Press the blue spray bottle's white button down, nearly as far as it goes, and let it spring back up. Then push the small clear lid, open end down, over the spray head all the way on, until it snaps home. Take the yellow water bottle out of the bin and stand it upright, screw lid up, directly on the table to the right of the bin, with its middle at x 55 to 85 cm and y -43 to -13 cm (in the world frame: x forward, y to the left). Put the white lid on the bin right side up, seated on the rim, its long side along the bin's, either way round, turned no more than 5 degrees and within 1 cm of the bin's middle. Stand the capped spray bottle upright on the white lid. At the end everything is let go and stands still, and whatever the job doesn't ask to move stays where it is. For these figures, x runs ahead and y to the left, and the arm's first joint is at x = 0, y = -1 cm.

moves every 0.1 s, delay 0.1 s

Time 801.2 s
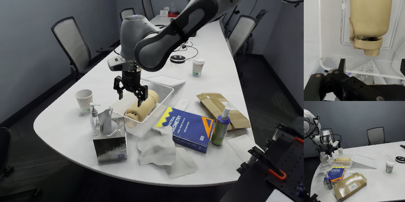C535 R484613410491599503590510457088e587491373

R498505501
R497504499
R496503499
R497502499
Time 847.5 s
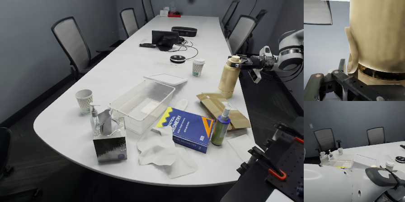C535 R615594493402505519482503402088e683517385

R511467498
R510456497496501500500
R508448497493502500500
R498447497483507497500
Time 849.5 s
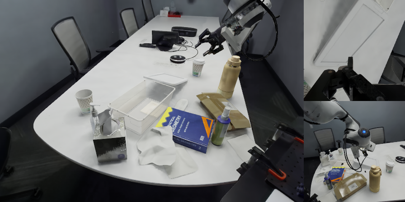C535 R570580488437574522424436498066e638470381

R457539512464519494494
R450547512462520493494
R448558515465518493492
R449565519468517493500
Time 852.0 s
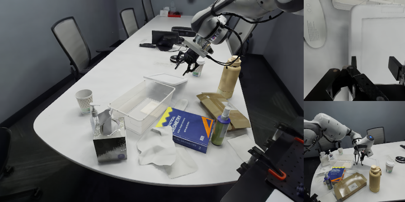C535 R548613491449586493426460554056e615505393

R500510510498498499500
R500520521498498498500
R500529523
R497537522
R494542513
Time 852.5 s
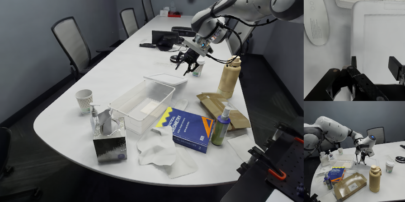C535 R549615492451586489424464554056e615511394

R492541507
R492533505
R493526506
R494519507
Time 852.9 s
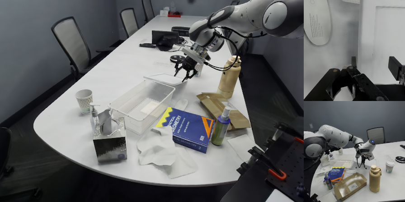C535 R548625492451586488424465554056e614521395

R496516508
R497514508e498525498
R497514509
R499510504e500506500
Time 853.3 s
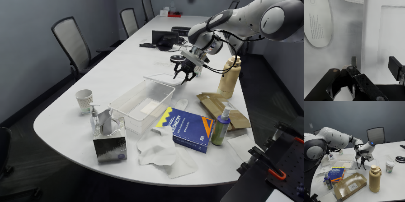C535 R547628491452587487423465554056e613523394

R501507498503501501500
R501505498
R500502497
hold
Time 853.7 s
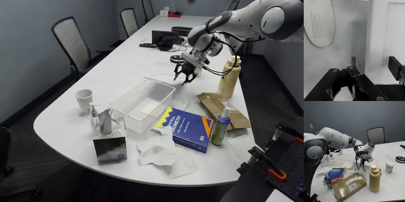C535 R548631490452587488424466555056e613523394

R498499501502499502500
R497499502502499502500
R497500502502499502500
R498501502502499502500
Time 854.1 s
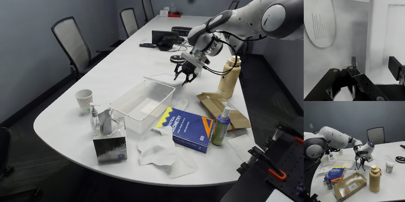C535 R548630490453587489423466554056e613522394

hold
hold
hold
hold
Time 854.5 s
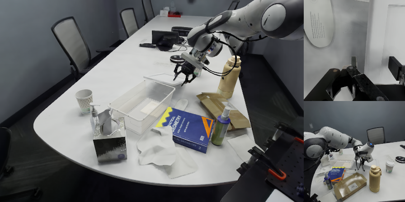C535 R547631490452587489423464553056e613522394

hold
hold
hold
R499500499500500500460
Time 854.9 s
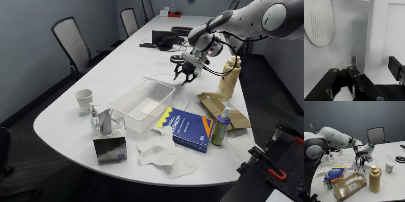C535 R548630490451587490424463553056e614522394

R499500499500500500460
R499501499500500500460
R500500500500500500460
R500500500500500500469
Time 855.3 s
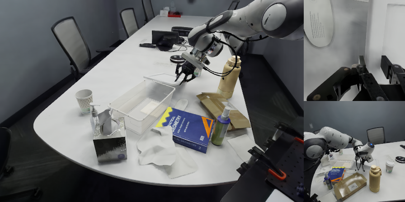C535 R547630490451586490424463553030e614522394

R501503498500500499471
R501503499500500499471
R501503499500500499471
R501503499
R501503499
R501503499
R501503499
R501502499
R501502499
R501502499
R501502499
R501502499
R501502499
R501502499
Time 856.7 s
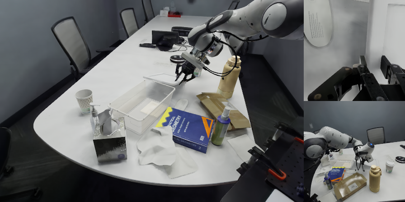C535 R547630490451586490424463553028e614521394

R501501499
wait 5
R501491499501501499490
R501482499
R500467497505502498490
R498453496507503498490
R489444481509504498490
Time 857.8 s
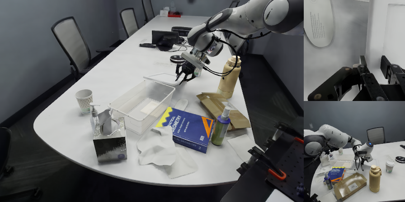C535 R548629490453588493424463553028e613516394

R481438464509504498490
R471447441508504499490
R465457424507504500490
R463468414506504500490
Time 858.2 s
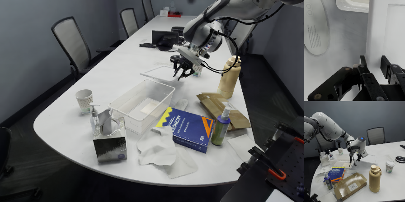C535 R542618481456590503423461551028e609497389

R464475412506504500490
R465477414507504500490
R464477418507505501490
R462477421507505501490
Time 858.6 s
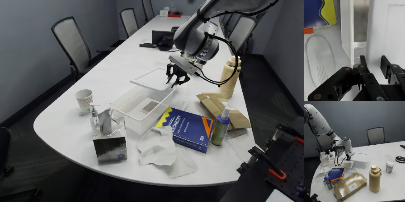C535 R530616455459591510423460550028e603481379

R461477423506505501490
R459480429506505501490
R458483435505505502490
R461491448504505503490
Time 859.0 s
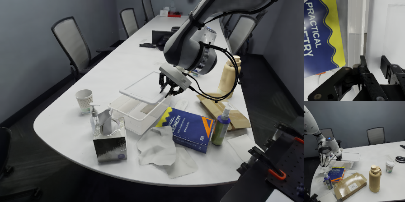C535 R520614430462591517423458548028e596475369

R465498460502505503490
R474503479501505503490
R479506494500504504490
R486502504500504504490
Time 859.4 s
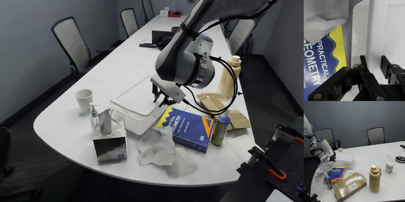C535 R514616414463591521423458548028e590474363

R490497508499504504490
R488492509499504505490
R486490509499504505490
R484489508499503505490
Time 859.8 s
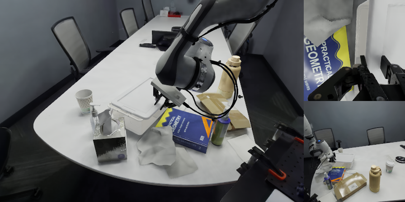C535 R515618414464591521423458548028e589476363

R484490507499503505490
R483490506499503505490
R483490506499503505490
R485491507499502504490
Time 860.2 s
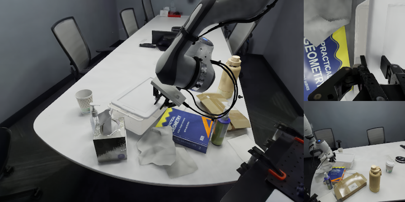C535 R515617414463590522424457549028e590476364

R488494507500502503490
R493497505
R497501501
R499503499
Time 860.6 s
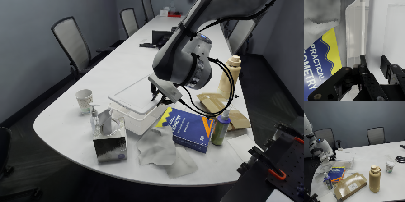C535 R511614416461589523427455551028e590475364

R500504499
R500503500
R500502500
hold
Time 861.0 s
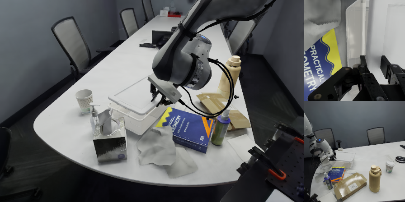C535 R511615416461589522427455551028e590476364

hold
hold
hold
R499506500
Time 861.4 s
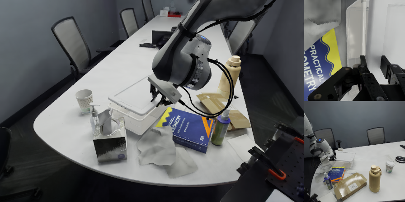C535 R511615416461589522426455551028e590476365

R497512500500499501490
R497515500
R498516501
R498513503
R498510503
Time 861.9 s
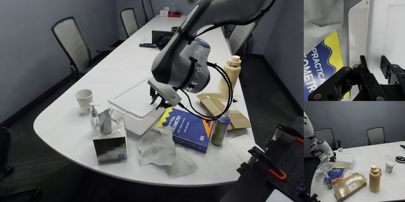C535 R511619415461589521426456551028e590479367

R496506501
R496504498
R495503495
R494503493
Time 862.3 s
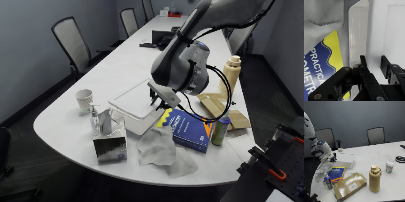C535 R511620416460589522427455551028e590481368

R494504493501500500490
R494505494502500499490
R494507496503500498490
R495508498503500498490
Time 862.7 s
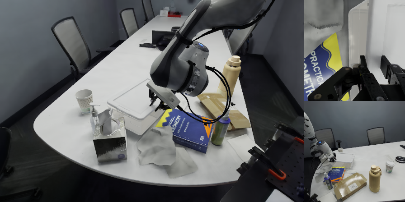C535 R510621415460589522426455550028e589481368

R494507500503501498490
R494505503
R493503503
R494502503
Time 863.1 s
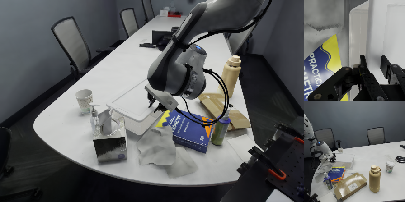C535 R508622414462589524425455548028e586483366

R495502502500501499490
R497502501498501497490
R498503501497501496490
R500502500497501495490
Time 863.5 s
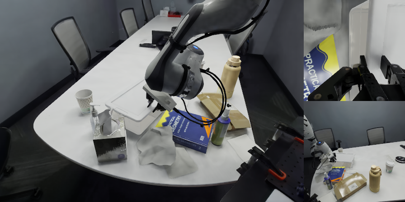C535 R507622415463590524425455548028e584483363

R501502497497501496490
R501503495497501497490
R501503493498502498490
R501502491498502498490
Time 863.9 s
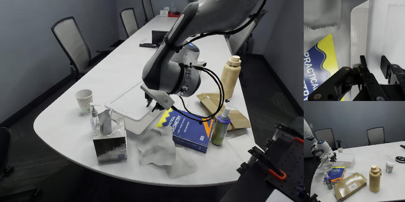C535 R506622416465591523423458548028e580482358

R501502490498502499490
R501502489497501499490
R504500489497501499490
R507498489497501499490
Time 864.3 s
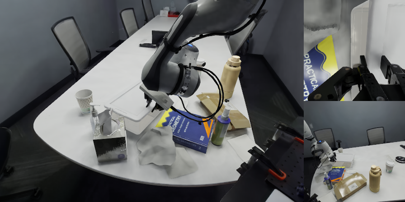C535 R506622415466591523423458548028e579482356

R507498489497501499490
R507498489497501499490
R507498489497501499490
R507498489497501499490
R507498490497501499490
R505498492
R503499495
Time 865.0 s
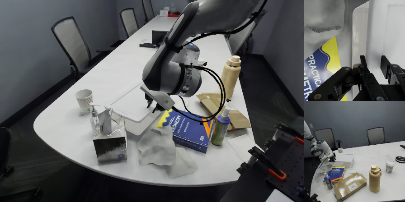C535 R507622413466592522423460549028e579481356

R502499499
R501499502
R500500503
R499500503
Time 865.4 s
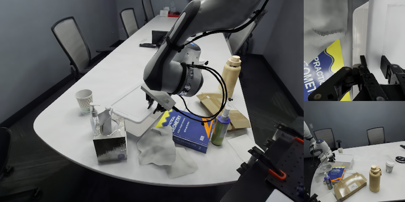C535 R508622412467592521423461550028e580480355

R499500503
R499500503
R498500503
R498500502
R498500502
R498500502
R498500502501500500528
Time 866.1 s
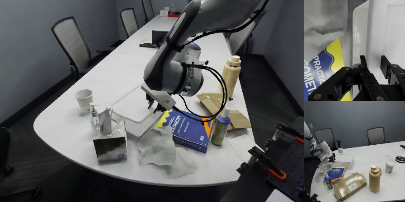C535 R508622412467592521423461551028e580480355

R498500502501500500528
R498500501501500500528
R498501501501500500519
R498501501501500500509
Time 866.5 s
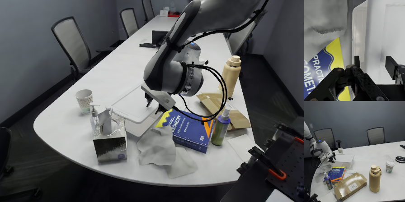C535 R508622412467592521423461550051e579480355

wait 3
R500502501
R500502501
R500502501
hold
hold
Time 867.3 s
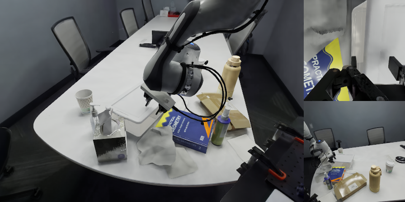C535 R508622413467592522423461550056e579480354

hold
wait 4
R501491499
R501483499
R506470497498500499500
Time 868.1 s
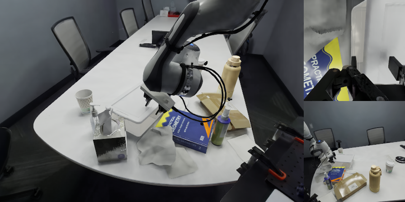C535 R508622413467592523423460550056e579480354

R511458494497499498500
R532451485494499495500
R552447476492499492500
R572452468490499490500
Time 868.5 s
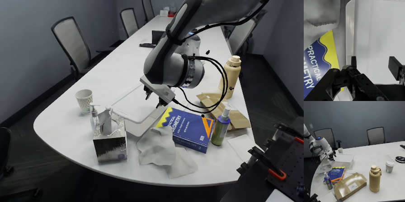C535 R509613415469592523422462550056e580474347

R584458462489499489500
R590466458488498489500
R592471456488498489500
R591474455487498489500
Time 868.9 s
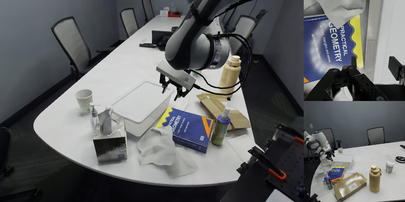C535 R529602411480596518418474551056e589460337

R589475454487499489500
R586477453488499491500
R584478452488499492500
R576486453488499494500
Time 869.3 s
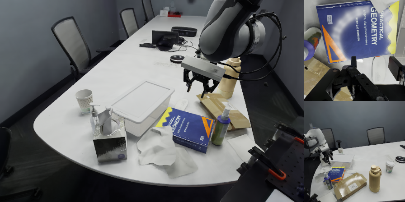C535 R555595405494599512415489551056e604449333

R569492454487499495500
R553502460489499498500
R541508467491500500500
R525512474493500501500
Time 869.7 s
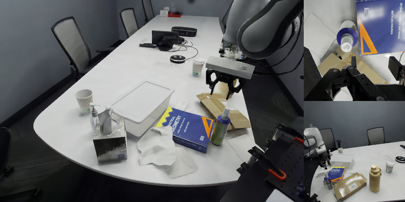C535 R575594398501600505414498552056e621443334

R516514481495499501500
R511508485497498501500
R510502487498497501500
R508500489498498501500
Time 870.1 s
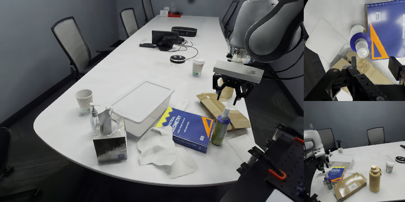C535 R580596394501600502415500552056e623443334

R505499490
R502498490498499502500
R502498490498499502500
R502499490498499502500
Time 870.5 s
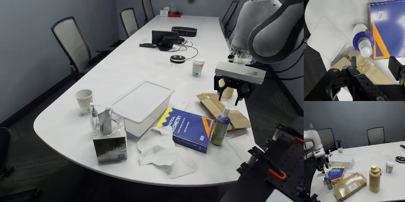C535 R581597393502600502414501551056e624443334

R502499490497500502500
R502499492498500502500
R501499495
R501499497
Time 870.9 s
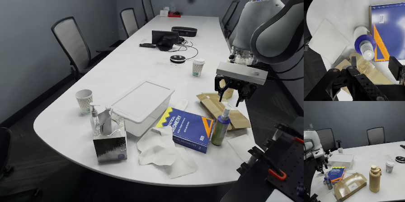C535 R581597391501600501414501551056e626442335

R501499500
hold
hold
hold
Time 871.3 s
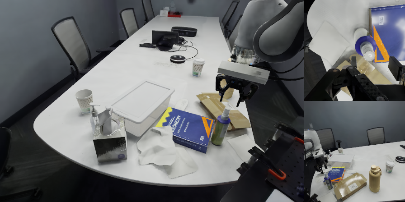C535 R581596391500600500414500551056e628442335

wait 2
R500512502
R499523503
R499531504
R503536507502498497500
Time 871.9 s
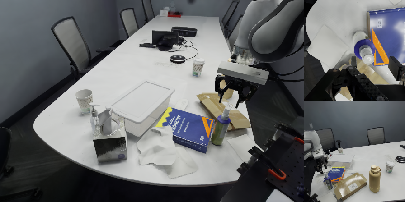C535 R580598390497600498415498553056e624443335

R505537509503498495500
R504536509502498496500
R502531509502498497500
R501527508
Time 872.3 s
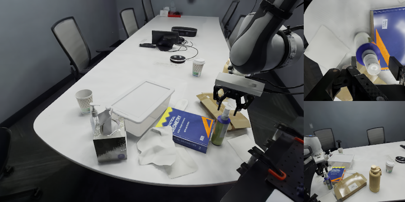C535 R581607389499600499415500552056e610447336

R500522507
R499519506
R500511504
R501504502
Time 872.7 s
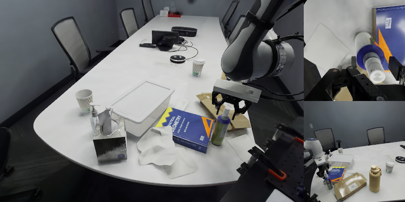C535 R581612390500600499414500552056e604450339

hold
hold
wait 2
R500501501501499500460
R500501500500500500460
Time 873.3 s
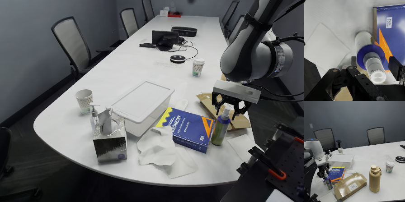C535 R581613390500600500414500551054e603451339

R500501500500500500460
R500501500500500500460
R500501500500500499469
R500501500500500499473
